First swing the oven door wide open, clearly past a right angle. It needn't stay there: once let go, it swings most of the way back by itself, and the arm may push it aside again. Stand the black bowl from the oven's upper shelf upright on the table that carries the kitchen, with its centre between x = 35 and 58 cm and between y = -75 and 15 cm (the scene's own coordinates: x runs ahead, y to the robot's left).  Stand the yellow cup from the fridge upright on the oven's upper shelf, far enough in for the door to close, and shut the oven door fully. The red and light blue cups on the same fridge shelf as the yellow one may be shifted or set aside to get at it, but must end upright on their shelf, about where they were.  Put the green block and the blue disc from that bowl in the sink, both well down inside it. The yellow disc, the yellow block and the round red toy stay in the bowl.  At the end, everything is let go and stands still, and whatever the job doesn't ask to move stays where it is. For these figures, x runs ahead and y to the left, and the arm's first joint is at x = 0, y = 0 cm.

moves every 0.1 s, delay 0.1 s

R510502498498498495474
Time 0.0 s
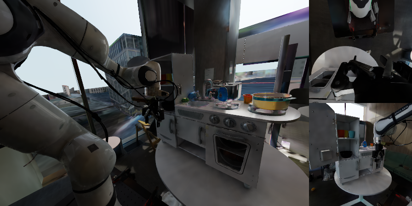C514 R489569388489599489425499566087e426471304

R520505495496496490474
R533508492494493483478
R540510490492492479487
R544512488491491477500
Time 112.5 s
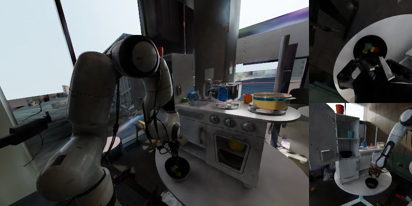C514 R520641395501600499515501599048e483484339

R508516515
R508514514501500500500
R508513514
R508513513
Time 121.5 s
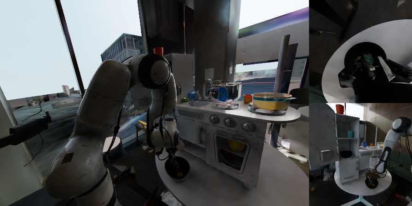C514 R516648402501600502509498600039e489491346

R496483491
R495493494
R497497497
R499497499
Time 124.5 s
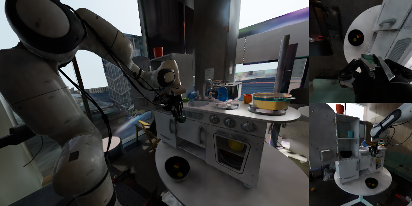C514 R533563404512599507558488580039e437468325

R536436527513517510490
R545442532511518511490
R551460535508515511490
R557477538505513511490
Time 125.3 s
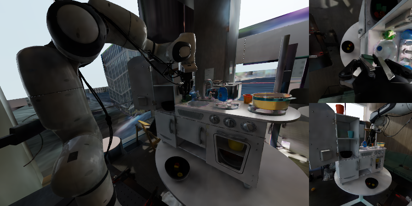C514 R550537420499598521575487565039e454471333

R561508538499507509490
R561510538498507508490
R560511538498507508490
R557523535498507507490
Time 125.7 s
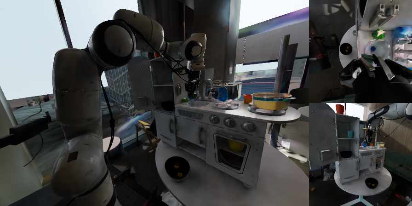C514 R561537429491597522578493562039e470478341

R554535531497507506490
R545537522497506504490
R536545514497506502490
R528548506496505501490
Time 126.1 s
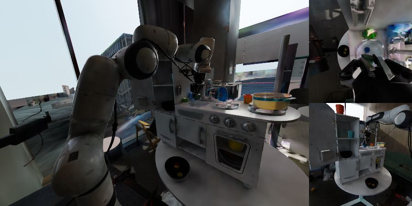C514 R570543436486596523579497561039e482487348

R522541502496505500490
R521539500497505498490
R520538499497505498490
R518539497497504497490
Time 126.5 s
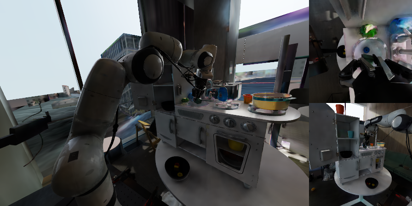C514 R572550437484596522580499560039e485490350

R517536496497504498490
R516535495497504498490
R516532494497503497490
R516531494497503497490
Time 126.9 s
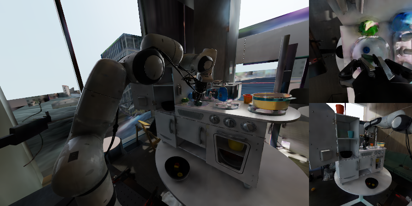C514 R572555438484596522580499560039e486490350

R516530493497503497490
R516530493497503497490
R516530492497503497490
R516528492497503498490
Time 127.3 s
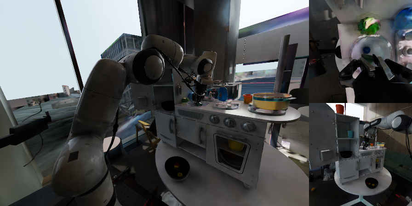C514 R572558438485596522581499559039e486490350

R515525492497502498490
R516522493498502497490
R516521494498502497490
R515520494498502497490
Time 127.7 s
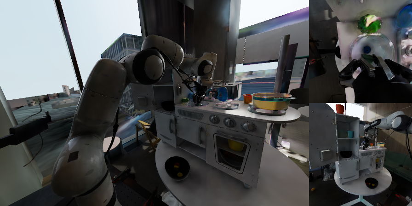C514 R573560437485596522581499559039e486490350

R514519494497502498490
R513517494497502498490
R510513496498502498490
R507507499
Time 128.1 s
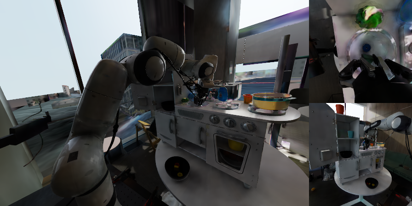C514 R575564436487597522581498558039e487491350

R503503498
R503503497
R503503497
R503492496498501500514
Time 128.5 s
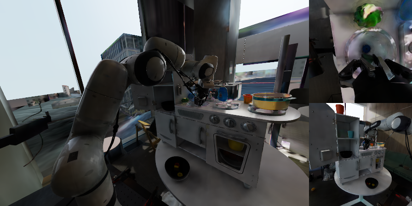C514 R576564436487597522581498558039e487491350

R503480495499501500513
R502463492499500500513
R499447491499499500508
R488434489500497498500
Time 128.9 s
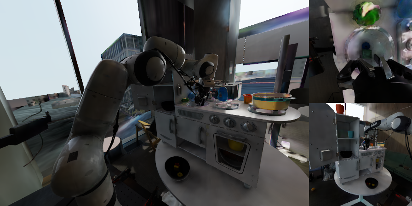C514 R578559434489597520582498558052e486490350

R478428485500494495500
R462430478499489490500
R449434472498485487500
R452455476498487490500
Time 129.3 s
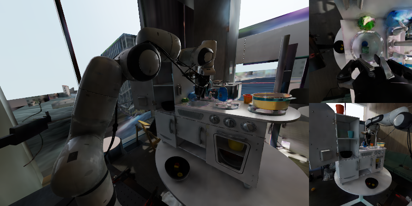C514 R575541430497598519578491562052e479484346

R445460473498485488500
R443463471498483485500
R440459469498481482500
R436454468498480481500
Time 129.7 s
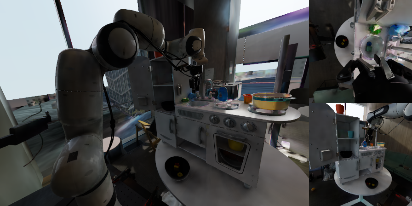C514 R563529424508598517566482573052e463474338

R436450472498480480500
R439449476498480479500
R445449485498479479500
R450449492498479479500
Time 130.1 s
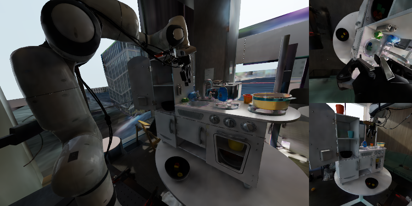C514 R549513418525595517547473584052e443469328

R457448501498479479500
R463447508498480479500
R467446513497480479500
R469445517497479479500
